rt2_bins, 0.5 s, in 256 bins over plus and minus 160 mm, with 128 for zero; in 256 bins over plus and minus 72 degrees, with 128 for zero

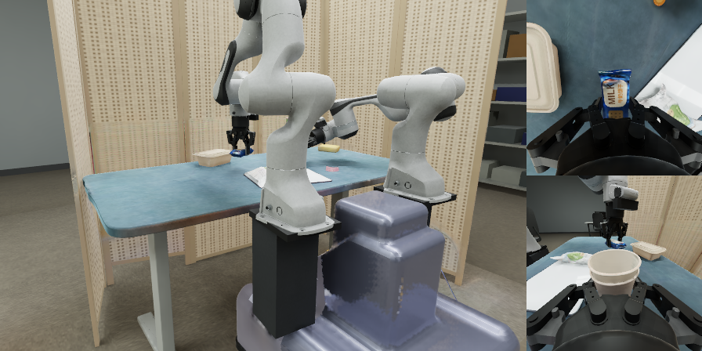R 545 -145 91, 8 95 -30, 100 -7 1, 62. L 563 114 89, 0 -1 -100, -87 -50 1, 52. Camera -788 770 364, 84 -48 -25, -49 -87 0

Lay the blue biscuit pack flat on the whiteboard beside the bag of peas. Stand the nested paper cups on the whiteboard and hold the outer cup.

0 128 128 128 128 128 128 69 128 128 128 128 128 128 99
